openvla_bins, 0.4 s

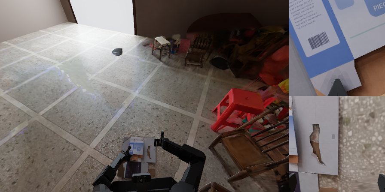R 156 488 1266, -14 50 85, 99 15 7, 95. L -162 652 1373, 30 36 88, 88 26 -41, 0. Camera 1464, -1 -70 -71

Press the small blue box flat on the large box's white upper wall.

128 128 128 128 128 128 244 127 107 104 127 128 129 0
